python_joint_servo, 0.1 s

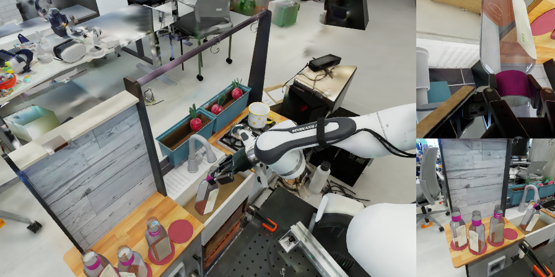R joints -94 78 53 -124 -25 165 -68, 536 -146 130, 50 58 -64, -55 78 29, 39. Camera 153 295 919, 48 -52 -71, -74 -68 0
arm.servo_j([-1.648, 1.361, 0.922, -2.168, -0.430, 2.877, -1.188])
arm.gripper.move(0.039)

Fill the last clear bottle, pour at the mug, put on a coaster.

arm.servo_j([-1.657, 1.505, 0.944, -2.000, -0.411, 2.703, -1.263])
arm.gripper.move(0.000)
